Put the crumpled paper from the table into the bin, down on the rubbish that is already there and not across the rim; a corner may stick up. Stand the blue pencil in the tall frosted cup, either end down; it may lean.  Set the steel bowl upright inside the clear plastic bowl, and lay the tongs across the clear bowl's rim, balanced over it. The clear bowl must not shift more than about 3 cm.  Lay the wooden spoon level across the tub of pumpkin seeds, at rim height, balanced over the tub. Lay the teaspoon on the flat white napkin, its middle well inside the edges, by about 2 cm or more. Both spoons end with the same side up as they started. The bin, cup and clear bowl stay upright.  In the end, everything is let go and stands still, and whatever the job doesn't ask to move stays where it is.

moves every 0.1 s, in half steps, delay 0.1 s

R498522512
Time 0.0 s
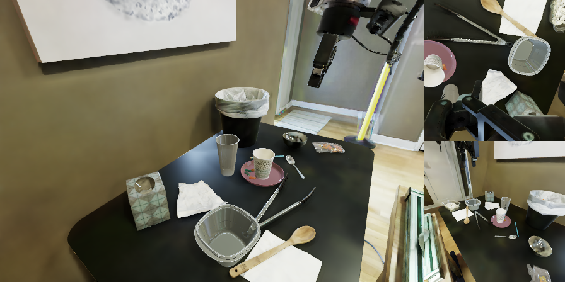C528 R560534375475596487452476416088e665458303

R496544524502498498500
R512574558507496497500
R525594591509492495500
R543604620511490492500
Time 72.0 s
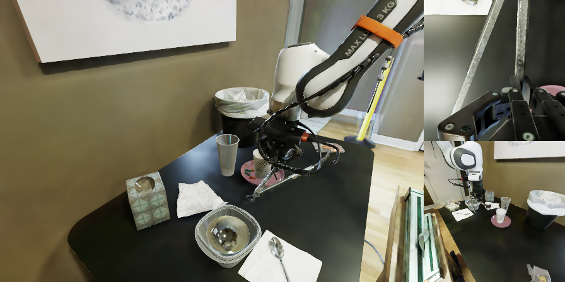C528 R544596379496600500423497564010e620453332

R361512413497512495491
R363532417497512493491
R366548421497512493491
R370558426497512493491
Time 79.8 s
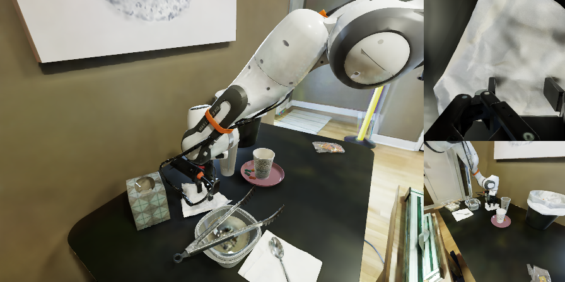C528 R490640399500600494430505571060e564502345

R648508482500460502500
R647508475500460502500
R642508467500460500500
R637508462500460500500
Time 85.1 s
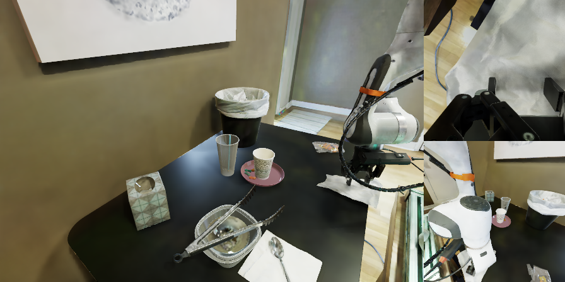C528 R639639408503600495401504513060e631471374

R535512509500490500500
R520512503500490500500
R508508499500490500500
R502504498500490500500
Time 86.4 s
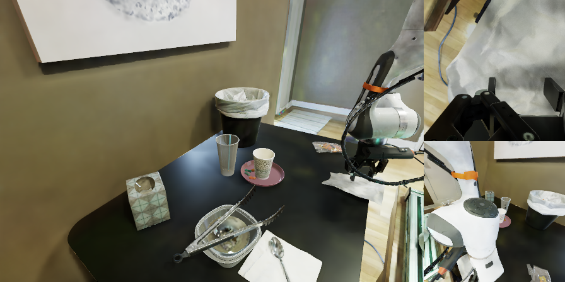C528 R645638413503600494401504513060e634471374

R497484493500492500500
R497484493500492500500
R497486493
R497490491
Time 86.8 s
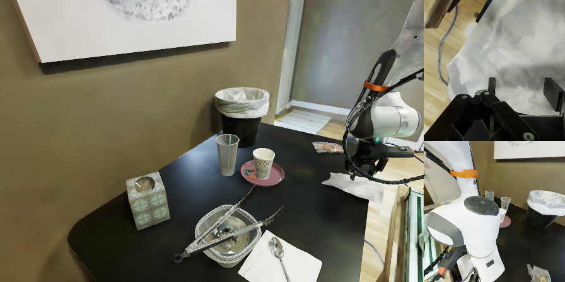C528 R645636413504600494401504510060e633470373

R499496494
R501500496
hold
hold
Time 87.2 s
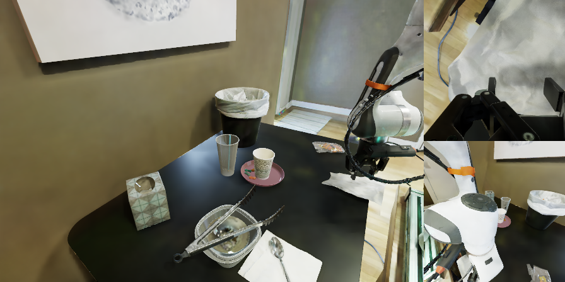C528 R644635412504600494400504509060e634469371

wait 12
R499480506501500508500
R499456510501498518500
R526422516500496542500
R557390523500494565500
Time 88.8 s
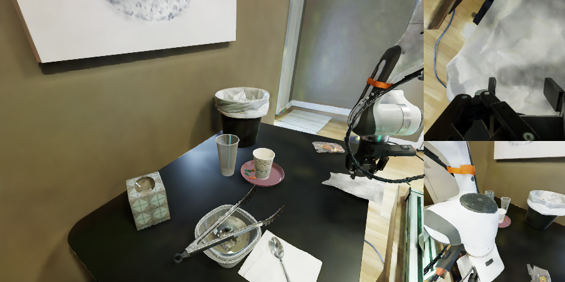C528 R644634413499600494400500507060e637468369

R601394517504492583500e643466406
R632408512508492596500e654496428
R645444503513490605500e677542468
R648482500516492608500e700594504
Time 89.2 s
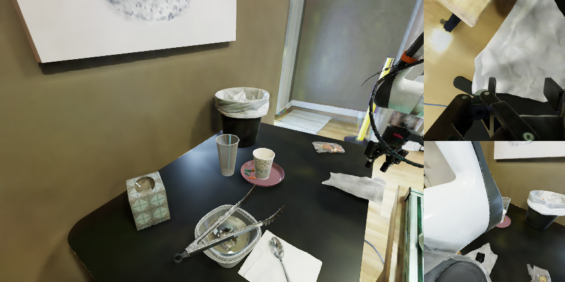C528 R654624413472595490404473506060e653463360

R606540496516494599500
R560590493513496589500
R492604499510496570500
R451592505508496556500
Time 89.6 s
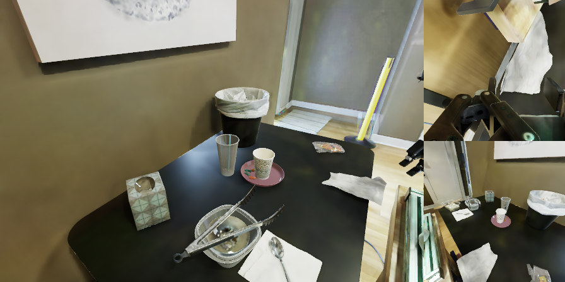C528 R676623406427568493432427500060e681477359

R449556515505498535500
R464520525505500519500
R483494530505502509500
R494482527505504505500
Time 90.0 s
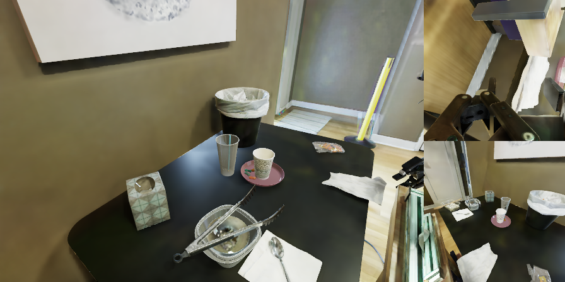C528 R671635403417555492445416498060e692492364

R495482521503504505500
R493484517503504505500
R492488511
R495492507
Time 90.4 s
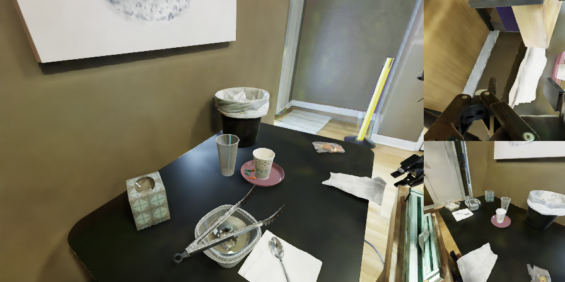C528 R670633406416554493446416497060e692492364

R498494502
R500496500
hold
hold
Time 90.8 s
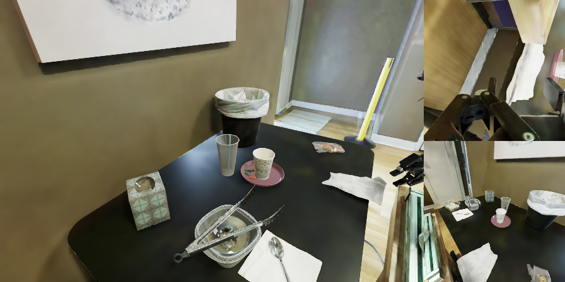C528 R670633407415553494447415497060e692492364

hold
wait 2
R478512501
R459526502
R441540499
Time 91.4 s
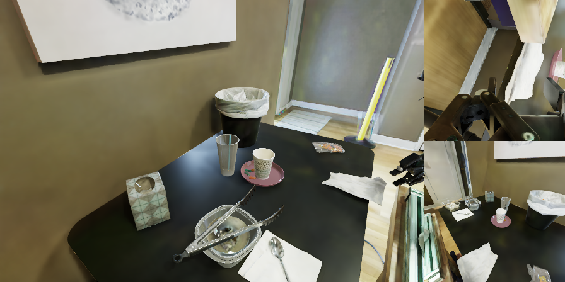C528 R669632407415552494448415497060e692492364

R436554498
R444554496
R456550495
R477540494
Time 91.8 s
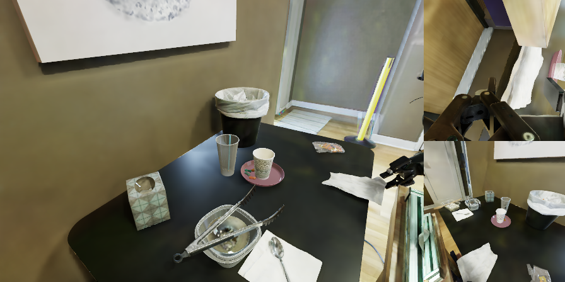C528 R660636407414551494449414497060e692493365

R489532492
R499526496
R500524498
R500524498501500496460
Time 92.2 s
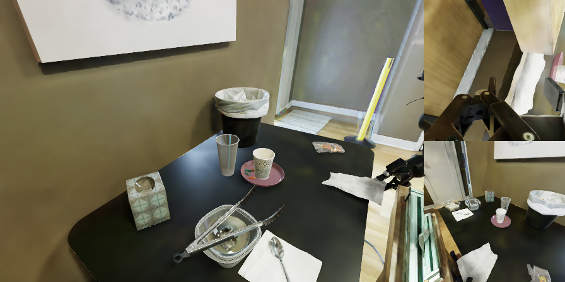C528 R658637406414551494449414497060e691494366

R500524498501500496460
R500524498499500496460
R500522500499500496460
R500516500498500498464
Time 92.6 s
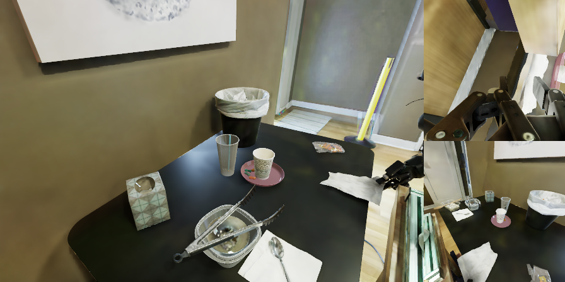C528 R658638406415552494448415496031e692494366

R500510500500500498474
R502506500500500498484
R504506501500500498486
R504506501500500498486
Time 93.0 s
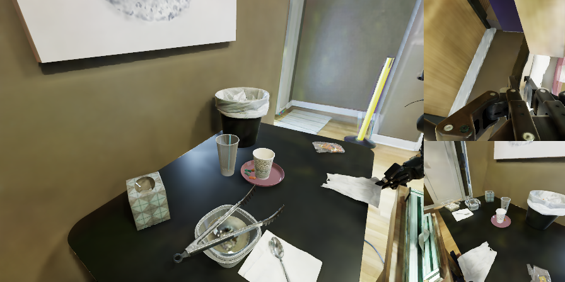C528 R657639406415552494448415497014e692495366

R504504501500500498487
R504504501
R504504501
R504504501
R504502501
R504502501
R504502501
R504502501
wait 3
R501472494
R498442486
R498402486
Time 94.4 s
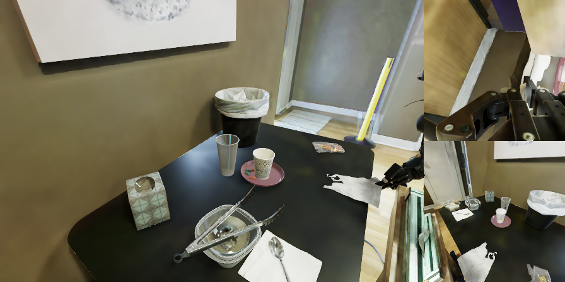C528 R658640406415553495447415497013e691494366

R494366483
R487338480
R481322475495500505490
R456318453493502507490
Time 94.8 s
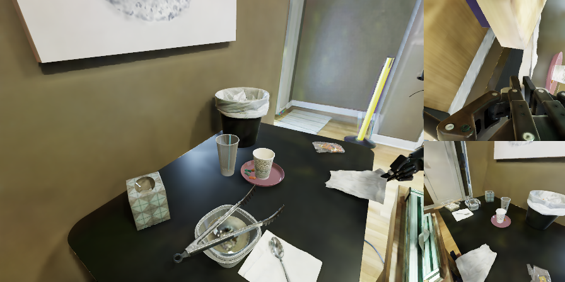C528 R660630406417555495445417494011e687486364

R433320431493504507491
R400330424491504507493
R376340423491504507494
R356350434491504505494
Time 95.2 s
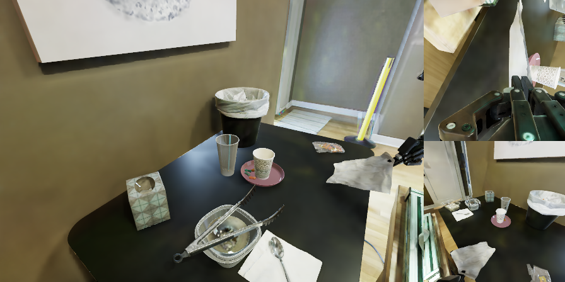C528 R654607402416554495446416493007e674469353

R349360443491502503494
R345368455490502501494
R344374465490502501494
R344380477488502498494
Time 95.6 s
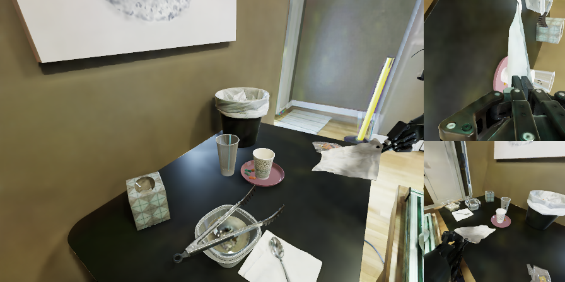C528 R634590399415553496448415492007e655457343

R347386485488502498494
R349392498490502499494
R353396506490502499494e383490392
R358400519490502501494e409496406
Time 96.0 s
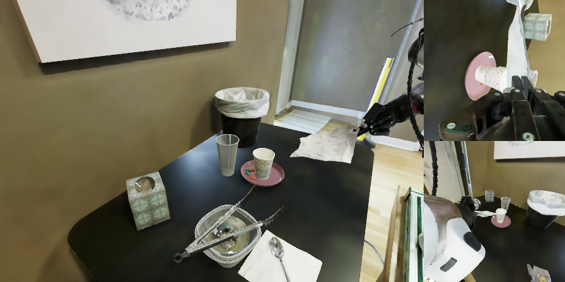C528 R613576403415553496447415492006e635452332

R360402528490502501494
R368404543490502502494
R374408558488502502495
R382414575488502502495
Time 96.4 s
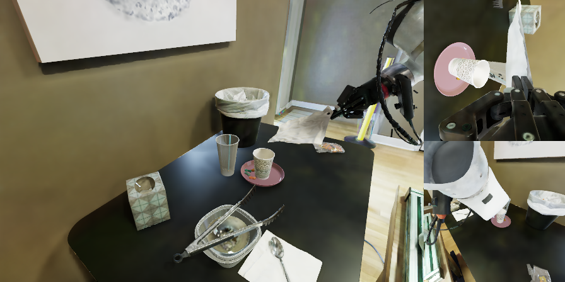C528 R592563411416554496447416492006e626451323

R388420588488502500495
R394428601488504500495
R396432612488508502495
R405438623487510504495
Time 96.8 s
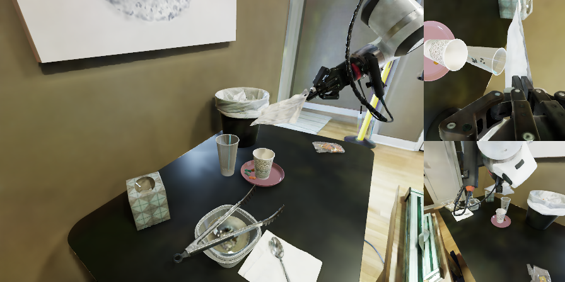C528 R577551425417556498444417492006e625452324

R410442630485512506495
R419446638485512506495
R424450642485512506495
R433456648485510504495
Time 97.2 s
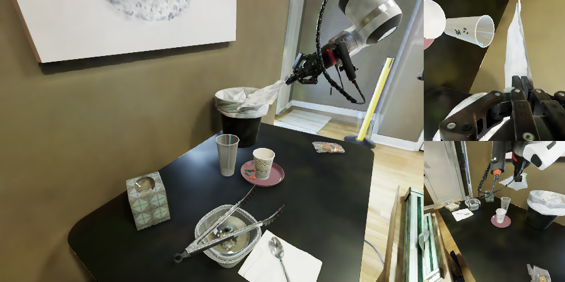C528 R567543443417556504444418496006e628452333

R439458653485510504495
R446462658487510504495
R452466661487512506495e530564640
R459472664487512506495e518574640
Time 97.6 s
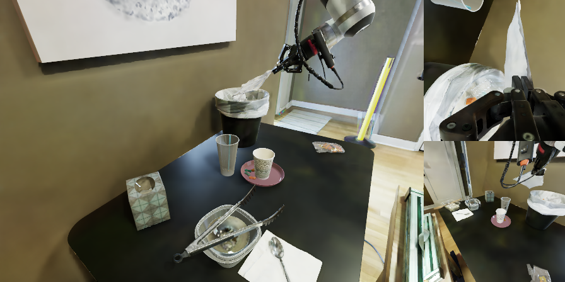C528 R560536469419558511442418501006e635457352

R467478667487512506495
R473490666487510506495
R479498665489508506495
R486514631489506506495
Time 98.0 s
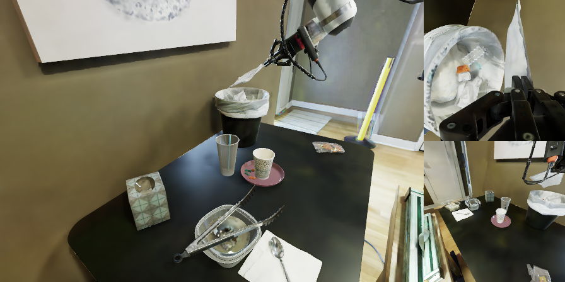C528 R557534493420557517443418506006e637467369

R489524598489504506495
R490518553489502504495
R488504525489500504495
R489490504490498502495
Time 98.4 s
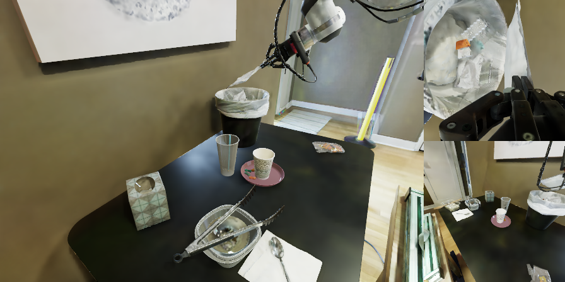C528 R557538508419556519445417508006e637478382

R491484495490498501495
R491486491490498501495
R492488487490498501495
R492492485490496501495
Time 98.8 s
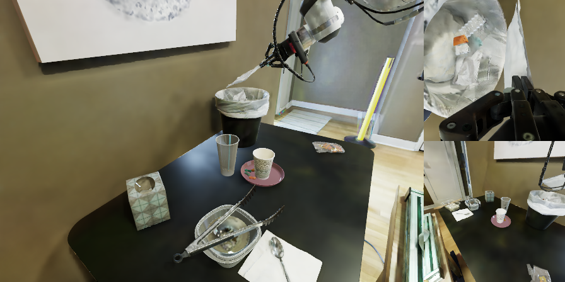C528 R557538510419556520445417508006e636480383

R496496487492496501495
R499498492494498501495
hold
hold
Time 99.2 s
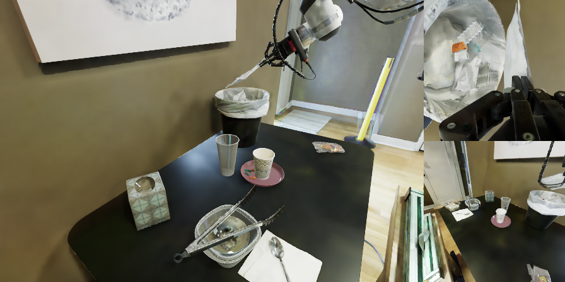C528 R555537508419556516445417511006e636480383

hold
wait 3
R499520504
R497542510
R496570512
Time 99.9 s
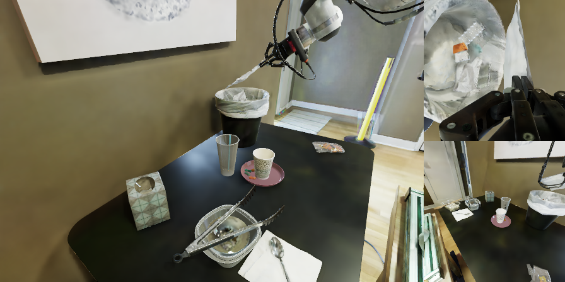C528 R556538508419556515445417512006e636481384

R494588511
R494596513
R494598513508502501495
R493590509508502501495
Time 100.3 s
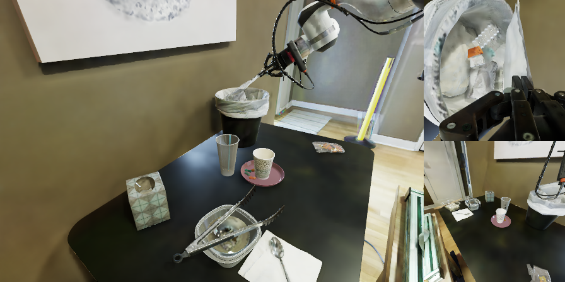C528 R556548509419557513445418514006e637485387

R491580505508502501495
R490556501508502501495
R492538499508504501495
R492518497508504501495
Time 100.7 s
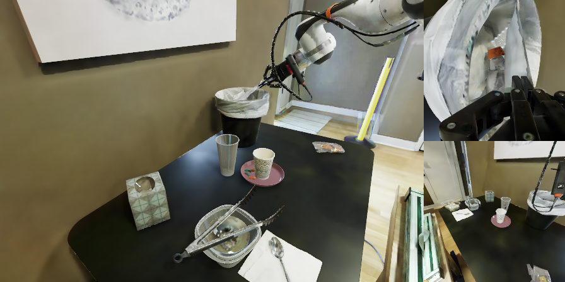C528 R556562509419557513444418513006e637490390

R495506493506504501495
R495500493506504501495
R495500493506504501495
R495500493506504501521
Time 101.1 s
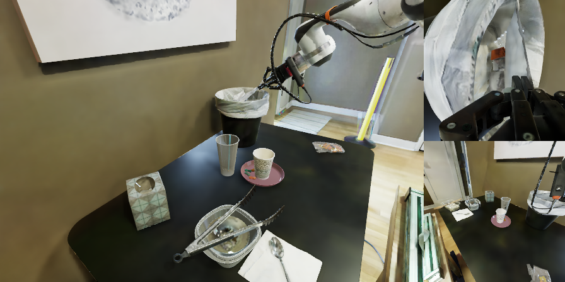C528 R556564509419557513445418512006e637491390

R497500493506504501521
R497500493506504501519
R497500493506504501509
R499500492
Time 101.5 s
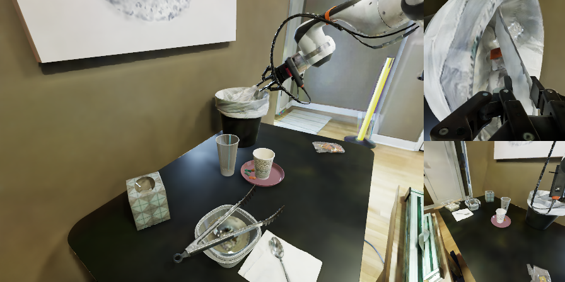C528 R556564509418556514445417512027e637490390

R501498490
R503496492
R503496494
R502498498
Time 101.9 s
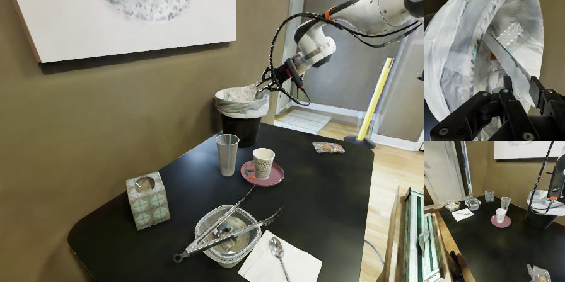C528 R556564508418556516445417511027e638489389

hold
hold
hold
hold
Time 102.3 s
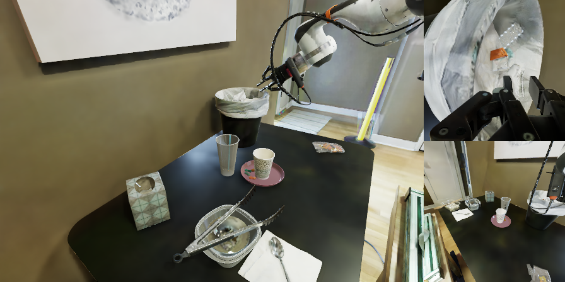C528 R556564508419556516445417511027e638488389

hold
hold
hold
hold
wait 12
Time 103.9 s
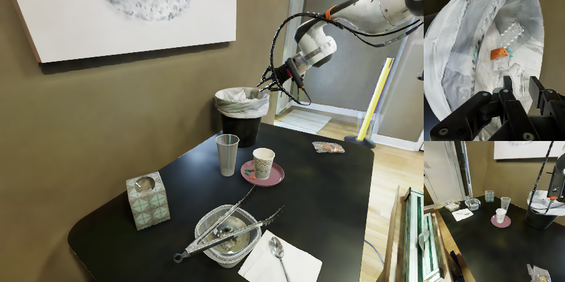C528 R556564508419556516445417511027e638488389

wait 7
R520488491
R539476484
R560458479
R575440471
